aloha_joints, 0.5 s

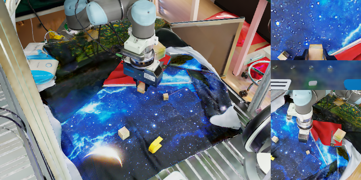R joints -7 -81 106 -114 -90 55, 527 46 48, 0 0 -100, -87 -48 0, 29. Camera 1196 -382 930, -57 34 -75, 51 86 0
[-0.129, -1.407, 1.842, -1.986, -1.576, 0.952, 0.27]

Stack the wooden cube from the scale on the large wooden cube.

[0.118, -1.657, 1.916, -1.817, -1.572, 1.197, 0.00]
